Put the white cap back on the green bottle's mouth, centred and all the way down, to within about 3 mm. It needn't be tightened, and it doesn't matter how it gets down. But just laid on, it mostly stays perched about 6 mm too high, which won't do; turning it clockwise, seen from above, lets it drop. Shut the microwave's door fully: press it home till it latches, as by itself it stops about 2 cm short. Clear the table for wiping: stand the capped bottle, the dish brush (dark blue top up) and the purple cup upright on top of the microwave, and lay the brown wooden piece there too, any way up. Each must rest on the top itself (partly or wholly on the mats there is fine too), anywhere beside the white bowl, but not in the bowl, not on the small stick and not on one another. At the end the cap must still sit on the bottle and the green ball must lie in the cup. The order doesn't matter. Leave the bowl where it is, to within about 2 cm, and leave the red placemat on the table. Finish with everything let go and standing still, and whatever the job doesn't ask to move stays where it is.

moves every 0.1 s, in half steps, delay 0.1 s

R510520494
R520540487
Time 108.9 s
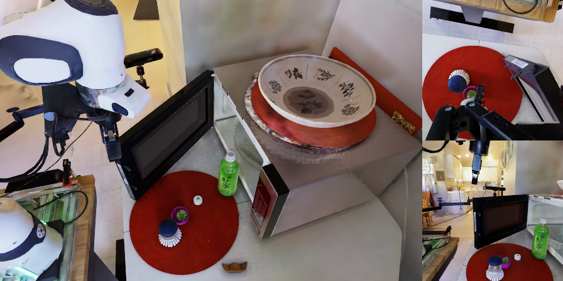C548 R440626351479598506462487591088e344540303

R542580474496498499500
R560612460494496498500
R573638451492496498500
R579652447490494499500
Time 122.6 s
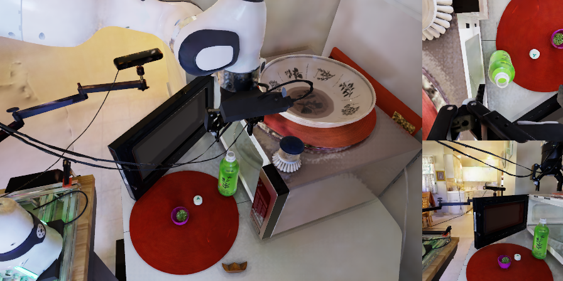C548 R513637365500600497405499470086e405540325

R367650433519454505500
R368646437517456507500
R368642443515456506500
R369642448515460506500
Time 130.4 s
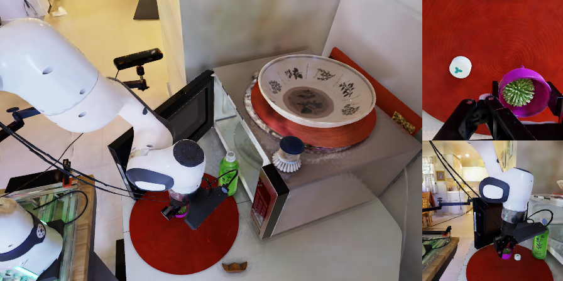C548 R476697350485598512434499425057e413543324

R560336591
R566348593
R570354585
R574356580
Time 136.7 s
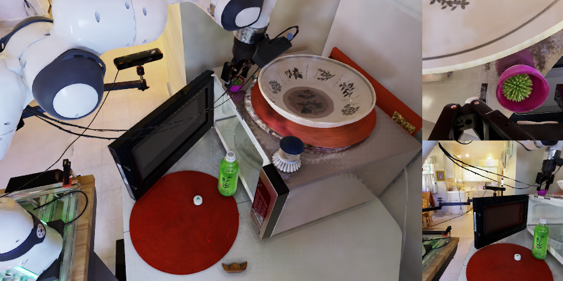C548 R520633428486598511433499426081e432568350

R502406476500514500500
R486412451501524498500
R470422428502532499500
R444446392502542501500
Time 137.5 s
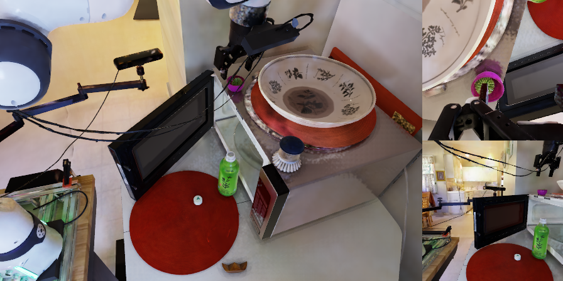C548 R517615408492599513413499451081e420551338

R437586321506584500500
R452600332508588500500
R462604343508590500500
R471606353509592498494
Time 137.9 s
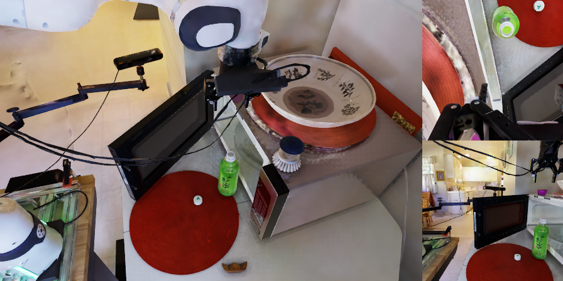C548 R514626382498599513400499490081e406540327

R479604362509592498494
R482604369509592496490
R486604370509592496500
R486604370509592496492
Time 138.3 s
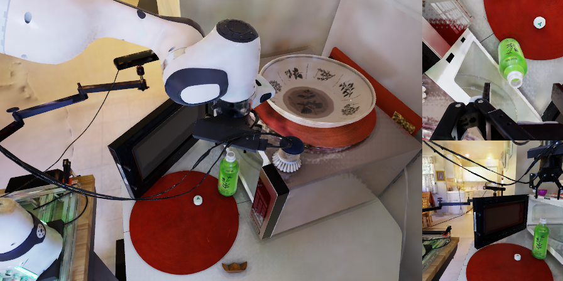C548 R515642361505599513407500536073e402538323

R486606370507592496500
R486612370507590496493
R490618369505590495500
R492626369505586497493
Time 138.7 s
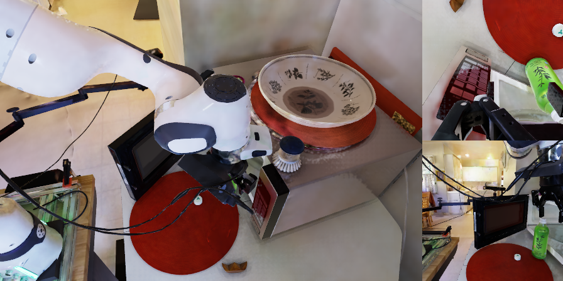C548 R515657342511599510432501573065e404539320

R496632370505584497500
R497638375503578497493
R498640377503574497500
R498634394503564497500
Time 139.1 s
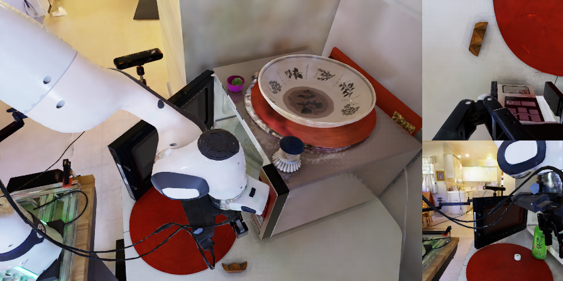C548 R516676323515599505466501594058e413543320

R498626408503554497500
R502606432503542497500
R507588450501534496500
R510562470502524494500
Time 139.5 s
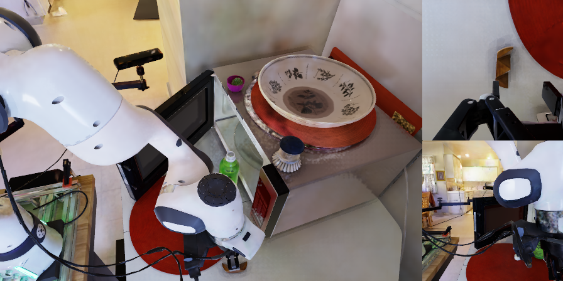C548 R516695311515599501489500599056e425551320

R509544482502518494500
R504524486502512494500
R500508485502510494500
R496500482502510494500
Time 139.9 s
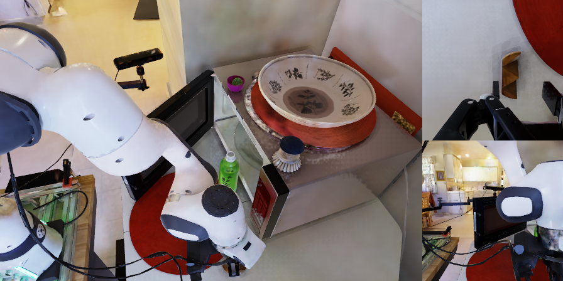C548 R518703310515599500494501600056e431556320

R495496482504510495500
R493496481504508495500
R493496481501508496500
R490498485
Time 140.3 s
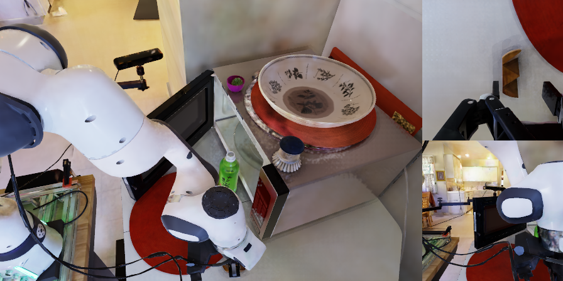C548 R519703310516599501497500600056e431556320

R488498491
R487498494
R488498497
R492496498
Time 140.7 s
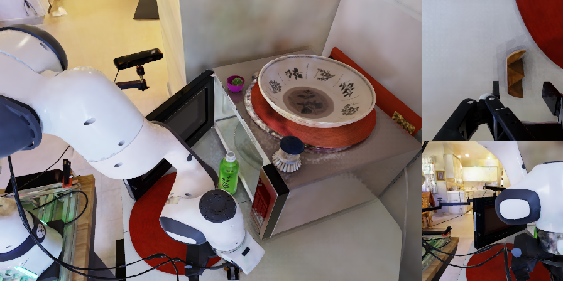C548 R518703308517599500499500600056e431556319

R494494500
R498492501
R497492503
R499494504
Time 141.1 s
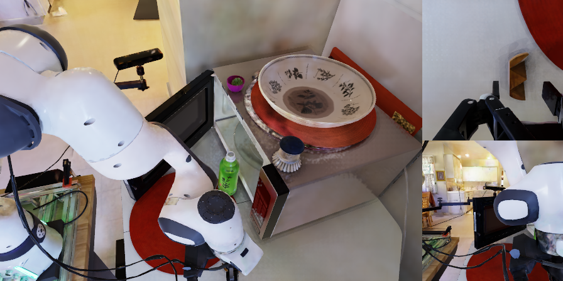C548 R517703307517599500499500600056e431556319

R497496503
hold
hold
hold
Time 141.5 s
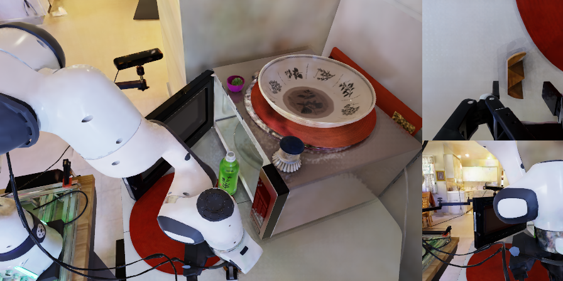C548 R517702308517598500498500600056e431555320

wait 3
R500518500502498501500
R500536500502494501500
R502552501502494501500
R509564498
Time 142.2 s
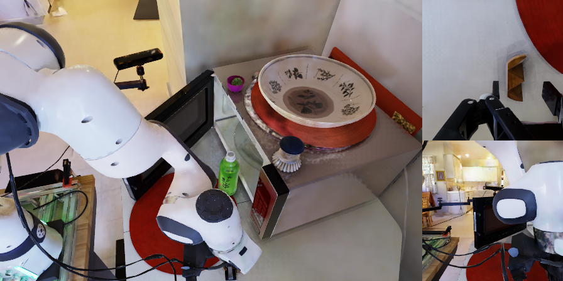C548 R516703308517599501497500600056e431556320

R513562497
R519556497
R523542498
R527528499
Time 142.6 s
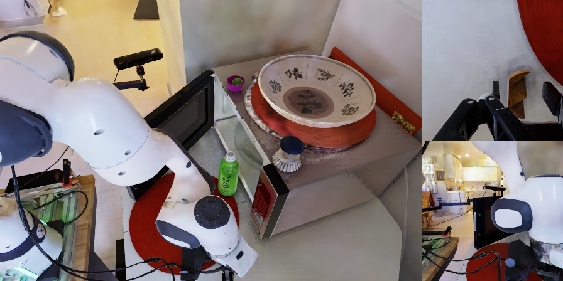C548 R514709308516599501496500600056e434558319

R527520499501500496480
R527516499501500496480
R525516500501500496481
R523518500
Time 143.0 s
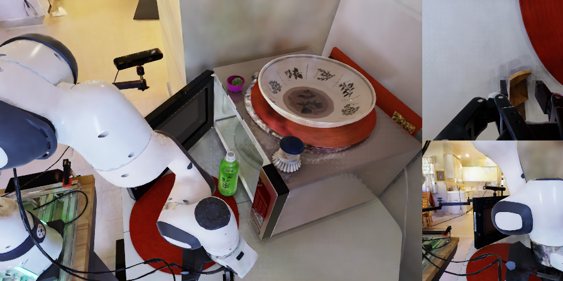C548 R515710308516599501496500600038e435560319

R521518499
R515516498
R509510498
R504504501
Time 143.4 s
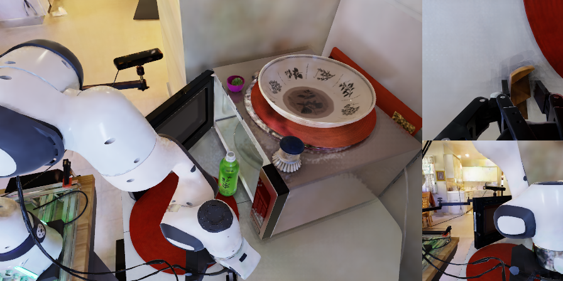C548 R518712308517598501496500600036e437561318

hold
R497494503
R496492501
R496494501500500500464
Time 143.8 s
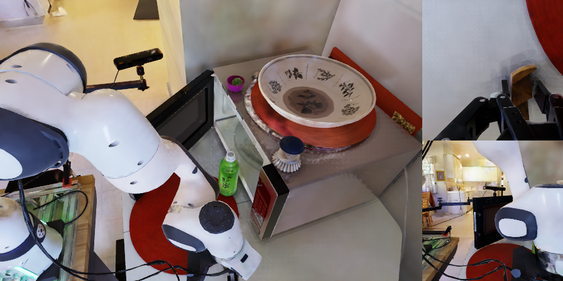C548 R518713308518598501496500600036e438562318

R496494501500500500464
R496494501500500500465
R496494501499500502476
R496494501499500502476
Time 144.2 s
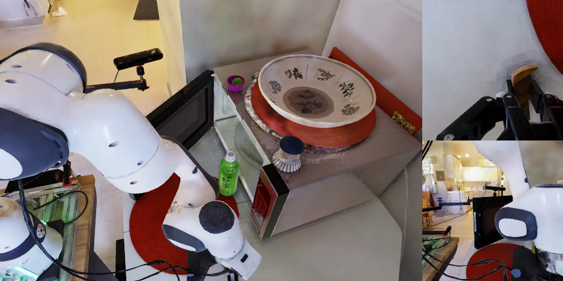C548 R518713308518598501496500600024e438562318

R496494501499500502476
R496494501
R496494501
R494494500
R494496500
R492498500
R494500500
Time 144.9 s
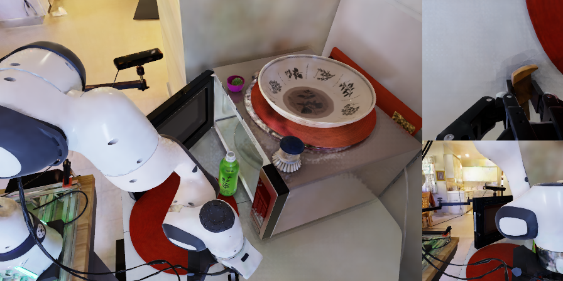C548 R519713308517598501495500600024e437562318

R494500498
R494500498
R496500499
hold
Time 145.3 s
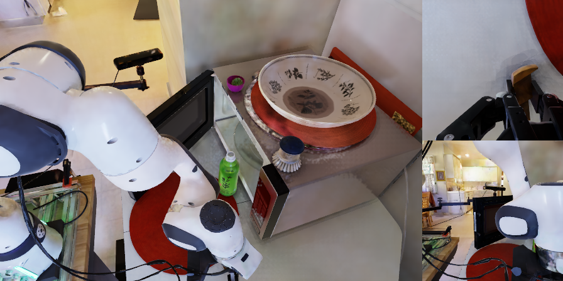C548 R518713308517599501495500600024e437562318

hold
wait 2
R499476502501498498490
R499452502
R495408526500492500490
